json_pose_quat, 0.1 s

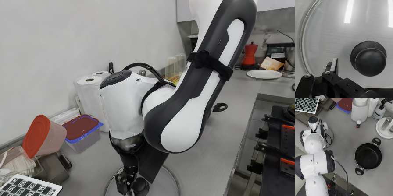R 470 423 61, -1 -2 -100, -11 99 -2, 84. Camera 238 591 484, 61 -65 -44, -76 -64 -11
{"arm": {"position": [0.470, 0.423, 0.061], "rotation": [0.006, 0.053, -0.999, 0.008], "gripper": 0.084}}

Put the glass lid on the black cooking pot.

{"arm": {"position": [0.474, 0.428, 0.049], "rotation": [-0.002, 0.053, -0.999, -0.001]}}
